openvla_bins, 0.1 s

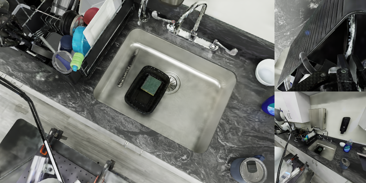R -408 -185 861, 54 36 76, 2 -91 41, 10. Camera 943, 0 -30 -95

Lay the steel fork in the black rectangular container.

128 124 111 128 127 128 0
